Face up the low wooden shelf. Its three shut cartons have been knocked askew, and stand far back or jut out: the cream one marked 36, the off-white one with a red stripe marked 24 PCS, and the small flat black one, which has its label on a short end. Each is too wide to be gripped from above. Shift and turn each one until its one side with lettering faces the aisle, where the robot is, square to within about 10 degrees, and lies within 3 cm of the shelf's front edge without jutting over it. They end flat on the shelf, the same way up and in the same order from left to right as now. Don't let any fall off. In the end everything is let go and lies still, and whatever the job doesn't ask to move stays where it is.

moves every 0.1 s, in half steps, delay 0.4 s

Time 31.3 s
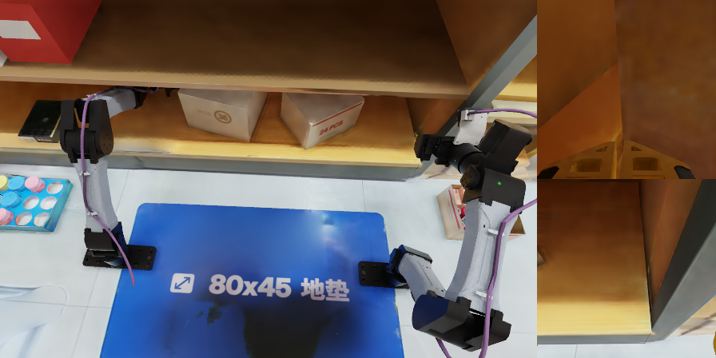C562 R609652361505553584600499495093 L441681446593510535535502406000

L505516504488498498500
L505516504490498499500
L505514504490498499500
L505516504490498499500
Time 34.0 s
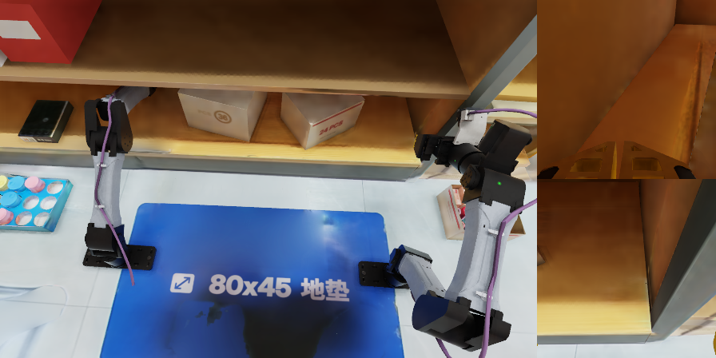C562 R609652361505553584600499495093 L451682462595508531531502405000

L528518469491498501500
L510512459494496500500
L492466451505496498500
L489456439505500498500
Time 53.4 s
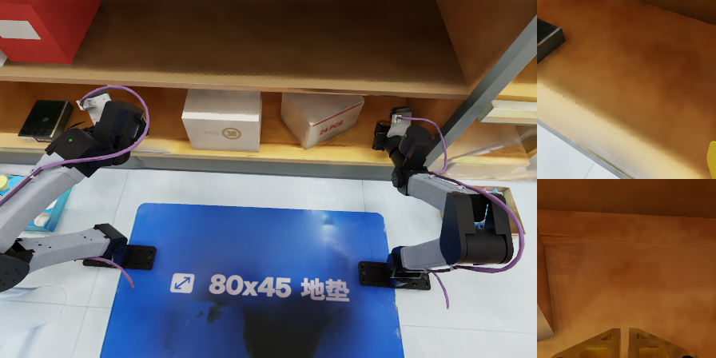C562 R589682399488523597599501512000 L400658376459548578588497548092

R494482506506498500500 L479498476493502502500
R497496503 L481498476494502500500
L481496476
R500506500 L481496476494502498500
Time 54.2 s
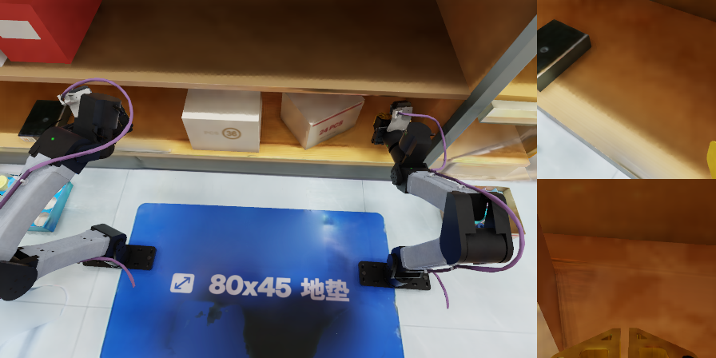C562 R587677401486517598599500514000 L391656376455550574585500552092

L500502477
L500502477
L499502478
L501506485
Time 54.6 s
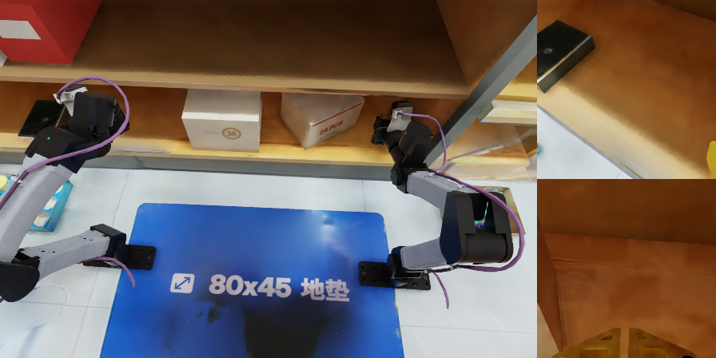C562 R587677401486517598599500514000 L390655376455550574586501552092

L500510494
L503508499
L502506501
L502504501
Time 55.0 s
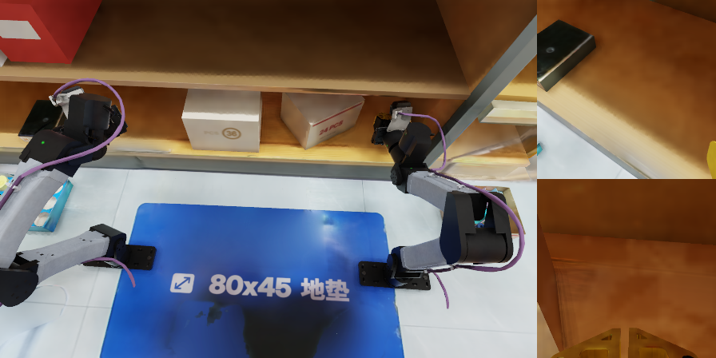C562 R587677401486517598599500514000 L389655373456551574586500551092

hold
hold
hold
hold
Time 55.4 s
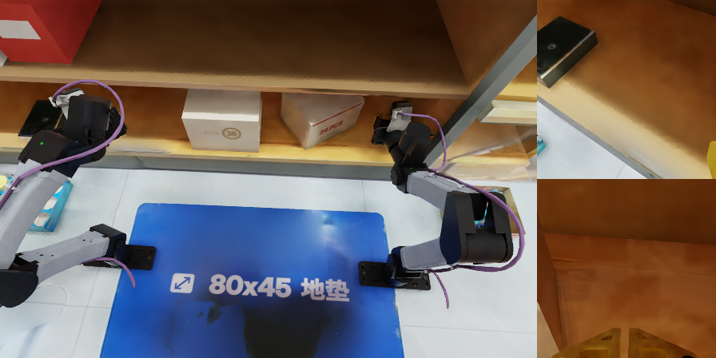C562 R586677401486517598599500514000 L390655373456552574586501551092

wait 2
R493508519502492501500
R484514539506484502500
R478516558509476503500
R475502567516472503500
R474484563522472503500
R478476558524474504500
R472476545520482503500
R462478536515490501500
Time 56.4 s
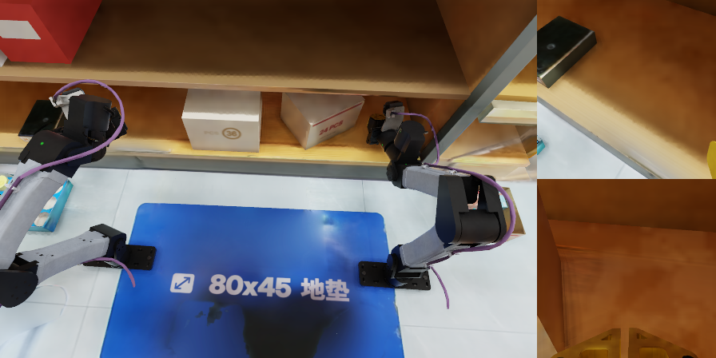C562 R581685409475518595597503525000 L390655373456552574586501551092

R463478510513498500500
R463480489509504499500
R473486474506514500500
R475490462504522499500
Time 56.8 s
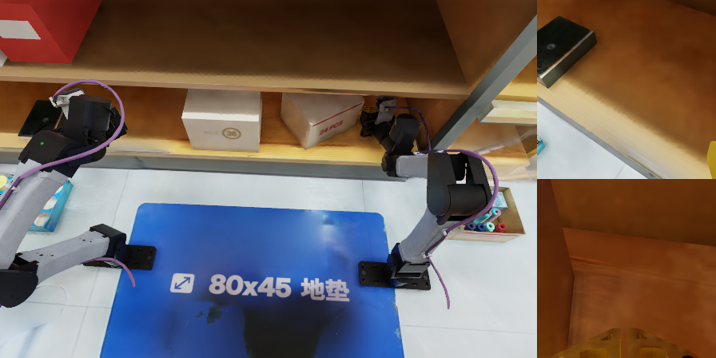C562 R578685416467513594594502533000 L390655373456552574586501551092

R473488455504522501500
R475484457504522501500
R491480471506518502500
R503478484506514502500
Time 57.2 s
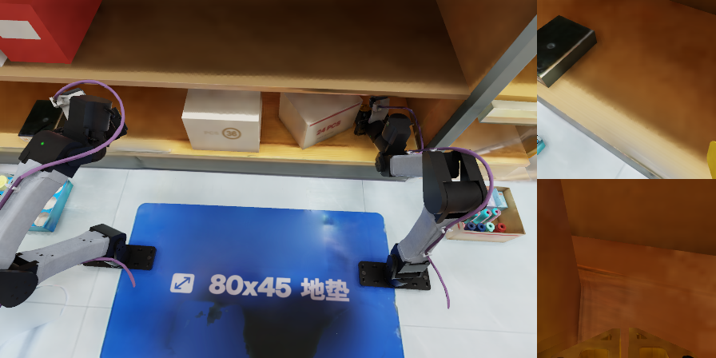C562 R573685415471511595596501529000 L390655373456552574586501551092

R534472493506508502500
R558470497506506502500
R554470515506488502500
R543478530504472501500
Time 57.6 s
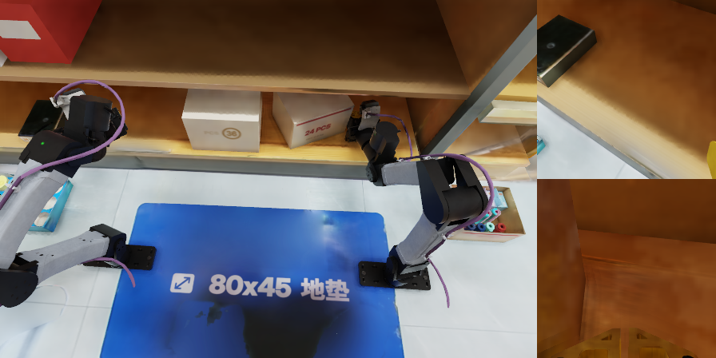C562 R568686410477512597597500523000 L390655373456552574586501551092

R517482544504456501500
R495494551500446500500
R480512550494440498500
R473520548493438495500
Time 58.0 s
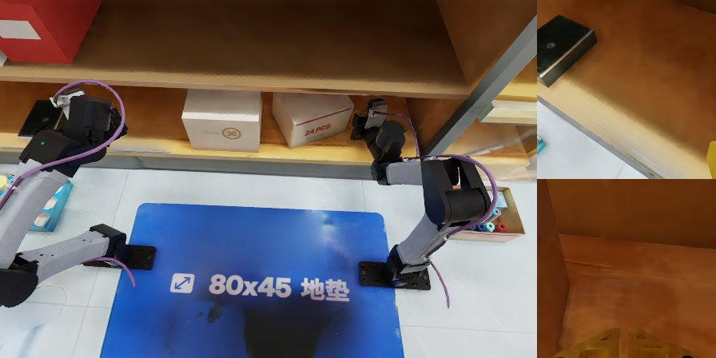C562 R576683412476509597597501524000 L390655373456552574586501551092

R463520544493442495500
R460522537491450497500
R465526528491460497500
R477526517489470496500
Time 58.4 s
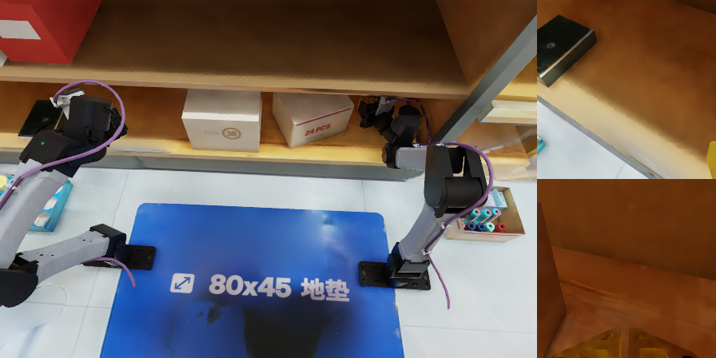C562 R575679423452505588588501548000 L390655373456552574586501551092

R485528514489476496500
R487528512489480496500
R491526514490484499500
R493528514490486499500
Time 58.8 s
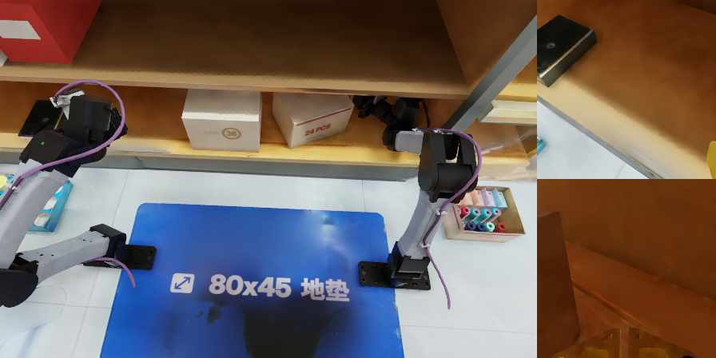C562 R568679429433504575575499567000 L390655373456552574586501551092

R494528513490488499500
R494526513490488499500
R494524513491488497500
R496524511491490497500
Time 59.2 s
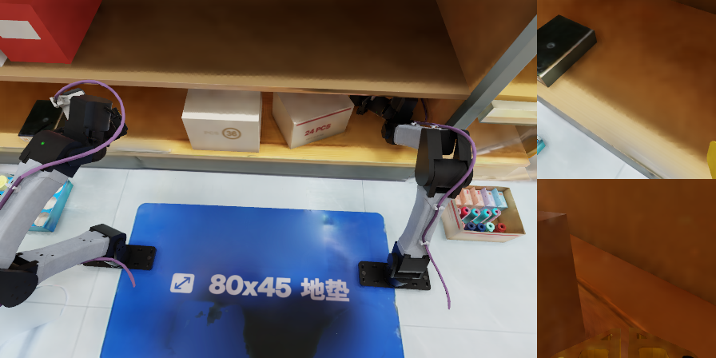C562 R566679431428505570570499572000 L390655373456552574586501551092

R500526506491494497500
R504528501490496499500
R506528502490498499500
R508528503490498499500
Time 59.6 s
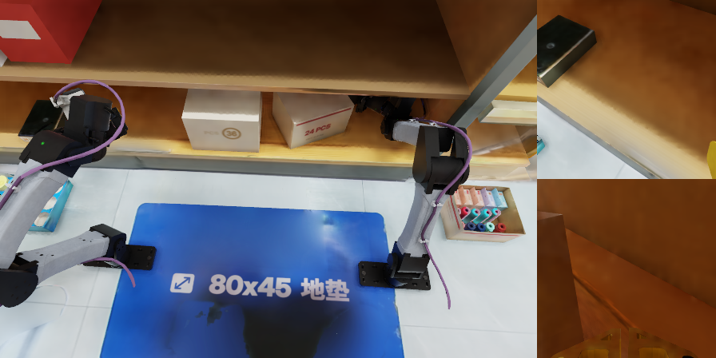C562 R565679434425505566566499575000 L390655373456552574586501551092

R508526503490498499500
R506522502492500499500
R502512501
R504504501
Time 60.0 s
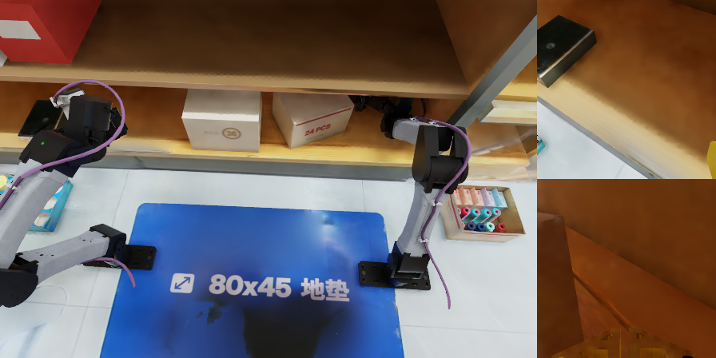C562 R564679434424505565565499576000 L390655373456552574586501551092

hold
hold
hold
hold
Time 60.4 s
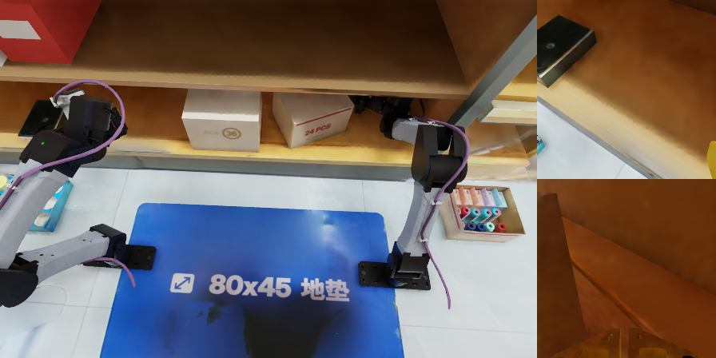C562 R564682434424508564564502577000 L390655373456552574586501551092

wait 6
R487498514500490500500
R469498529500478500500
R450502540498466499500
R434510537494458498500
R427518528492458499500
R419522519489458501500
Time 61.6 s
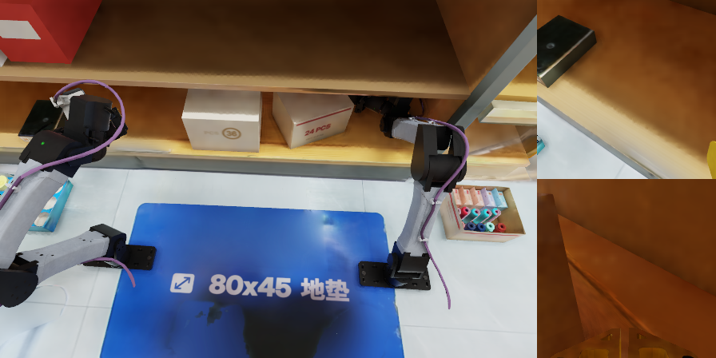C562 R564681437422507562562500578000 L390655373456552574586501551092

R411524505487460500500
R414524498485464499500
R420524481485474499500
R423526467487484500500
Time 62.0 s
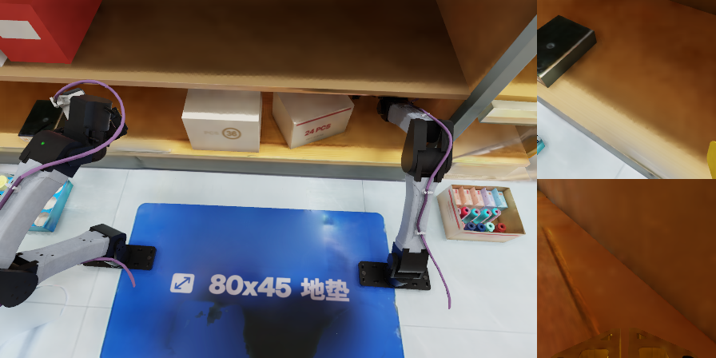C562 R558679447413505549549497587000 L390655373456552574586501551092

R441524450489490501500
R458522439492494499500
R477492431
R489448428508498501500
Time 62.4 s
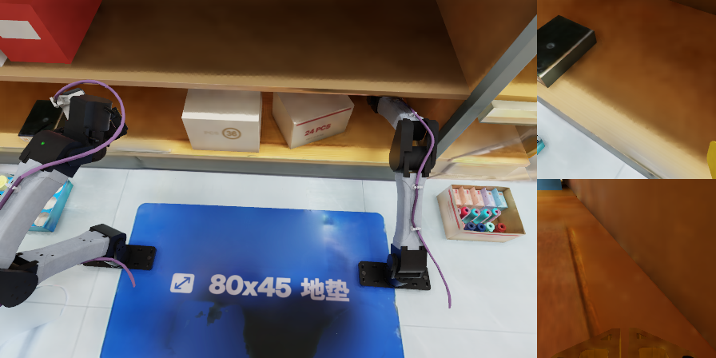C562 R548680447408506538538499593000 L390655373456552574586501551092

R489448422508496501500
R490448420510494501500
R491448416512494502500
R493450415514494503500
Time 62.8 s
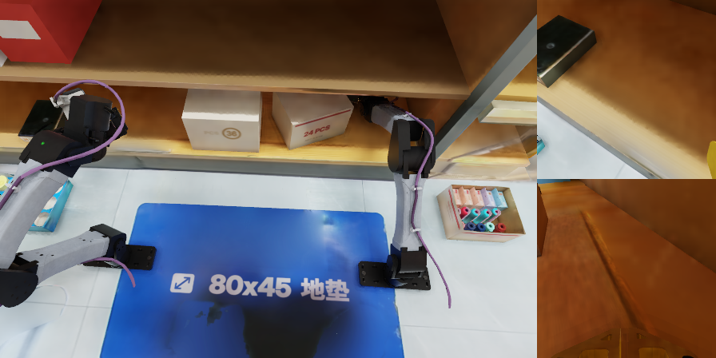C562 R545690439407511536537506593000 L390655373456552574586501551092

R495450418514494503500
R495450422512492502500
R493452428512492502500
R492452432512492502500
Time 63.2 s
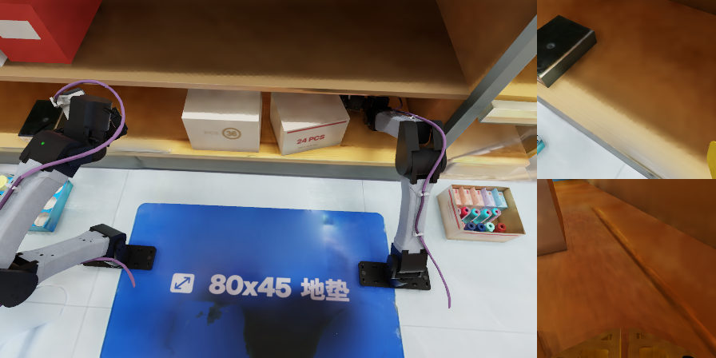C562 R546689430408511537538507592000 L390655373456552574586501551092

R489456445512492502500
R488456460511492504500
R498456493511492504500
R509452518509492503500
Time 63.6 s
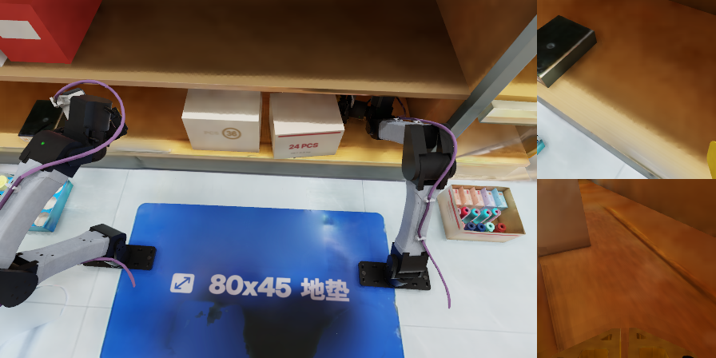C562 R546688421408511537538507592000 L390655373456552574586501551092

R526454511508494501500
R542472500501500498500
R553508474491504495500
R552508459489506494500
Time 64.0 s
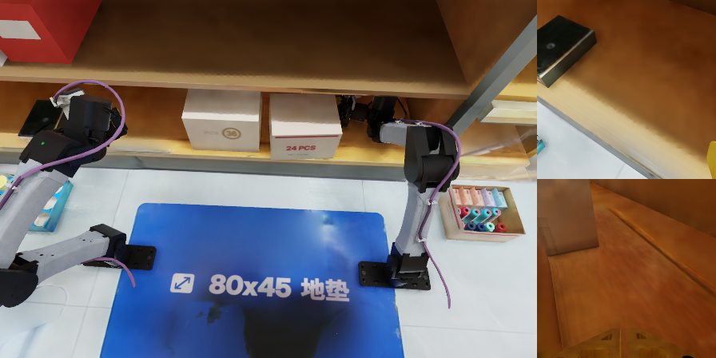C562 R546685421407509536537503593000 L390655373456552574586501551092

R548500441490508492514
R545480431495510490506
R541468419499514489509
R539472412498520487500
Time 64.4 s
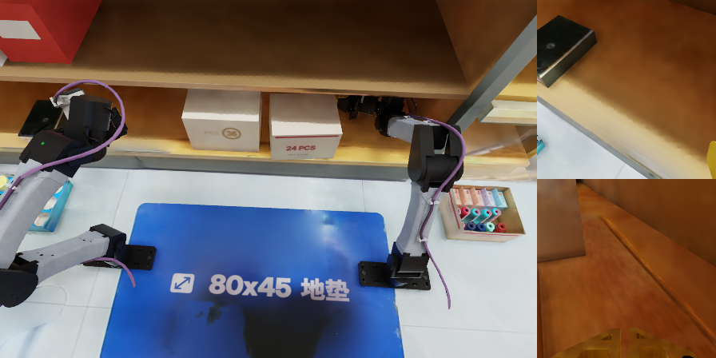C562 R556685422409511540541503591001 L390655373456552574586501551092

R535486406494524485515
R531492405493528485510
R522496429494524487505
R520500429493524489511
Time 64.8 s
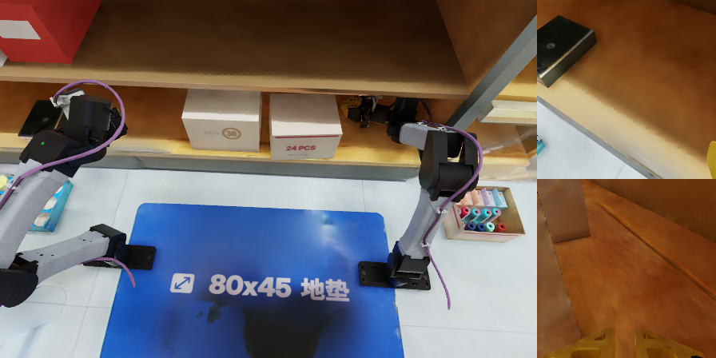C562 R563683411413516546547503588013 L390655373456552574586501551092

R522504425492528487511
R520508429491524490506
R519500426491526489512
R521500422491530489512
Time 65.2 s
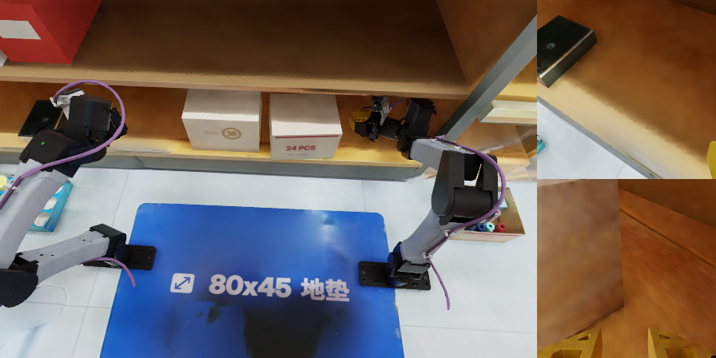C562 R566681401418521553555501584026 L390655373456552574586501551092

R517510426489526490506
R513510420487530489513
R507514418483534488513
R504522421482532492507
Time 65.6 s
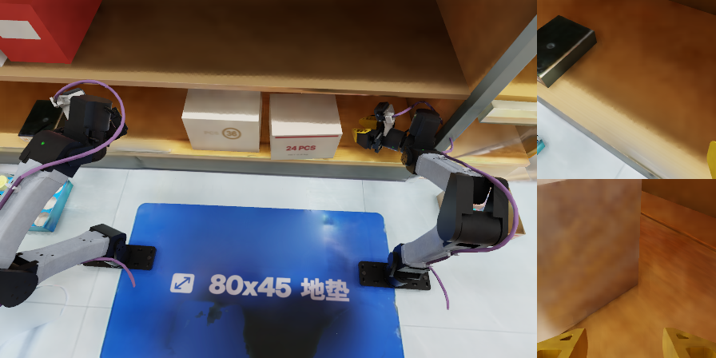C562 R569681388427527562565501576043 L390655373456552574586501551092

R488520424479536493512
R477528426475542493512
R466534433473548493515
R470532445475552493509
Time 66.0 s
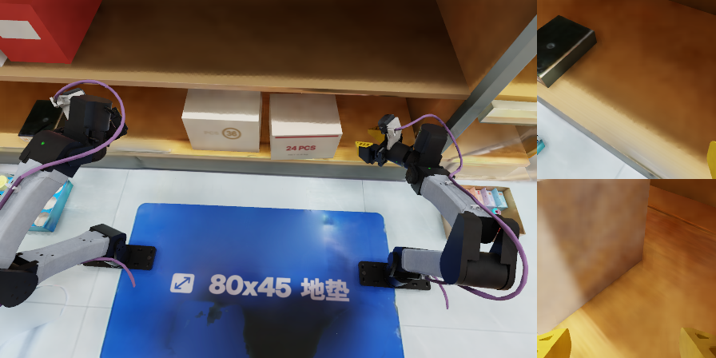C562 R570679378436531571574497568055 L390655373456552574586501551092

R479536463474558495513
R485538471474562495509
R488528479479564495513
R495510490487562495508
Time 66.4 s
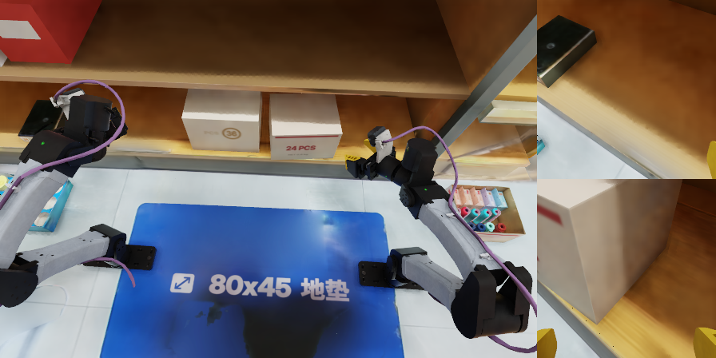C562 R559679368447539575581498558077 L390655373456552574586501551092

R502496501492558497500
R515490505497548501500
R516488503499542502500
R510488501501536503500
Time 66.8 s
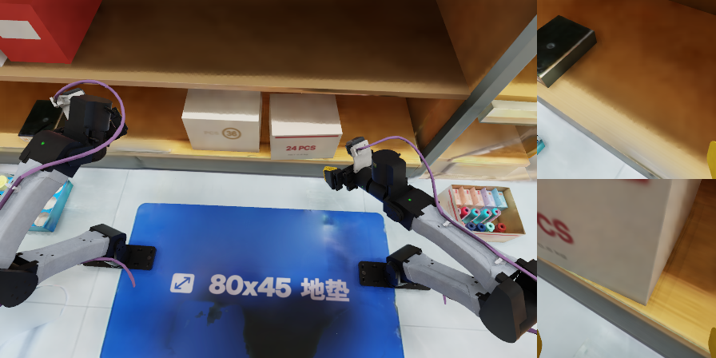C562 R551684363462551577589500545091 L390655373456552574586501551092

R499488497501528503500
R499488497501526503500
R503488497501524503500
R501488496501522503500
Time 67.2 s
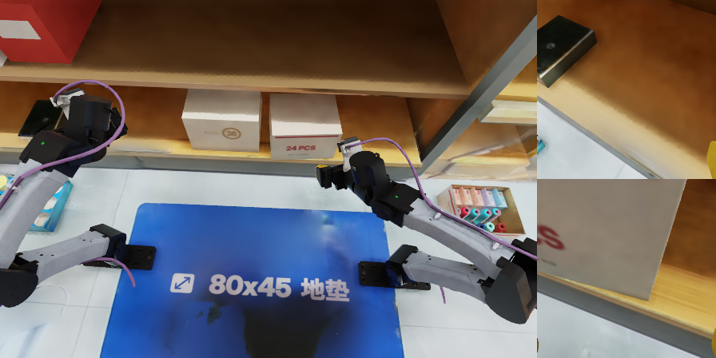C562 R549685363476554580596499530091 L390655373456552574586501551092

R499488496501522503500
R504490495504518501500
R510490497504516501500
R514490496504512501500
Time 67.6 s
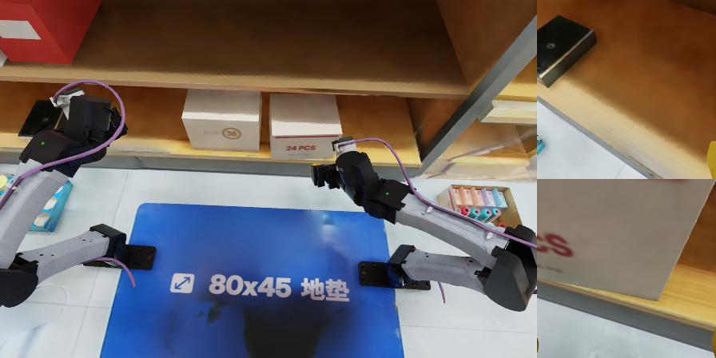C562 R547685363481556581597499523091 L390655373456552574586501551092

R514488496504510501500
R512488496506510502500
R511488498506510502500
R510488497506508502500
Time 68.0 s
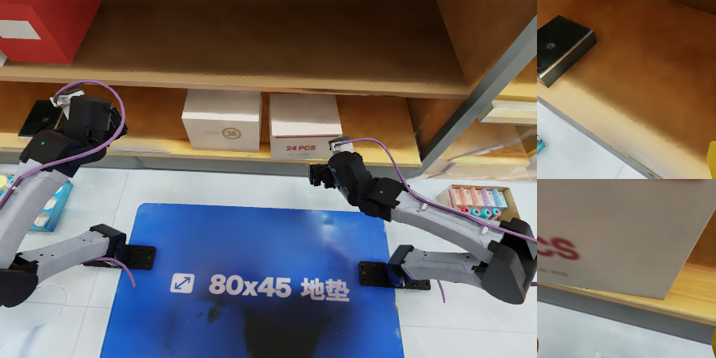C562 R546685363484557581598500519091 L390655373456552574586501551092

R508490496504504501500
R505490498
R503492497
R501494498
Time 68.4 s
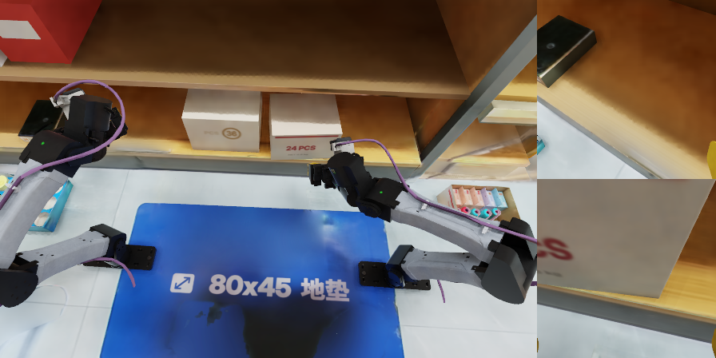C562 R547685363487556582599499516091 L390655373456552574586501551092

hold
hold
hold
R476502502496504499500
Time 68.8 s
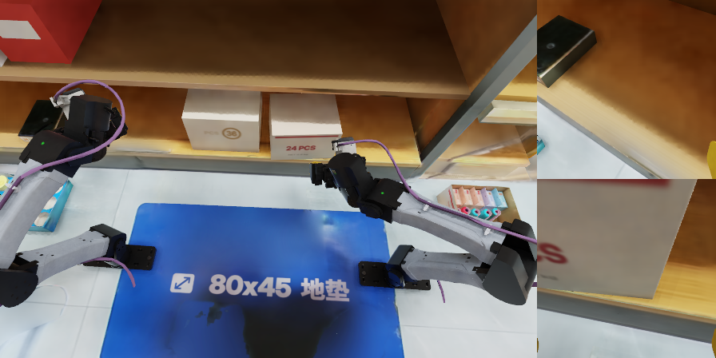C562 R547683363488555583599500515091 L390655373456552574586501551092

R454502505494510498500
R428504513492516499500
R423512515488524498500
R454518511491522497500
R458518511491524497500
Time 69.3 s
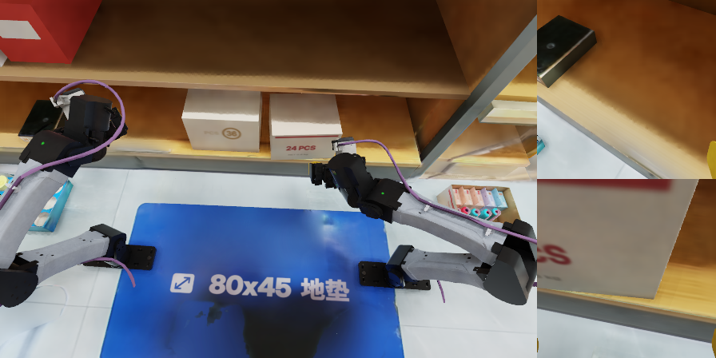C562 R544682363488555583599500515091 L390655373456552574586501551092

R456520510489526494500
R443520512489524494500
R446524509488522492500
R482528521491518490500
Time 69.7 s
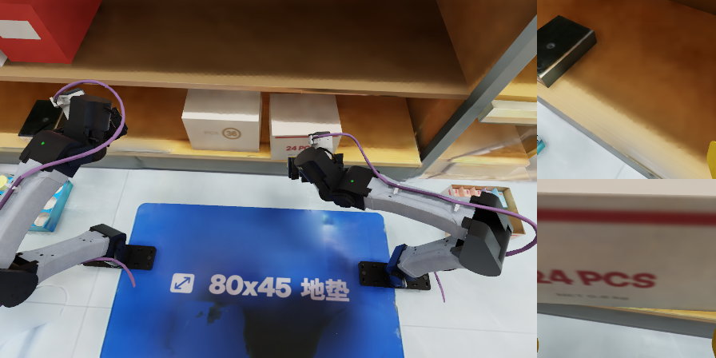C562 R532681365493558581600502507091 L390655373456552574586501551092

R504526537493514489500
R515528543495510490500
R511526546495506490500
R507526547495504490500
